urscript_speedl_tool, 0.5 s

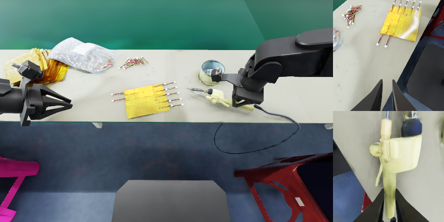R 222 390 259, -2 100 1, 32 0 95, 17. L -275 343 222, 61 70 37, 51 2 -86, 15. Base. Camera 426, 0 86 50, 100 0 0

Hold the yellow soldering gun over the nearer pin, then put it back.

speedl(in_tool([-0.011, 0.000, 0.028, 0.02, -0.02, 0.00]), a=5) # right
rq_move(255) # right
speedl(in_tool([0.000, 0.000, 0.000, 0.00, 0.00, 0.00]), a=5) # left
rq_move(218) # left
set_base([0.000, 0.000, 0.000])
